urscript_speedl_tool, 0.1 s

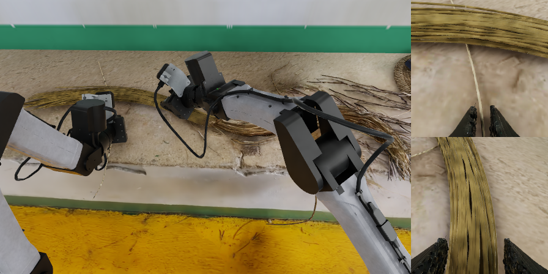R -132 612 532, -71 55 43, 46 -9 88, 47. L -284 631 476, -7 57 82, 100 1 8, 14. Camera 646, -4 83 55, 100 5 0

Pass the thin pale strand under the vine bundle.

speedl(in_tool([0.021, 0.003, -0.021, 0.00, 0.00, 0.00]), a=5) # right
rq_move(76) # right
speedl(in_tool([0.015, -0.004, -0.024, -0.01, -0.03, 0.01]), a=5) # left
rq_move(179) # left
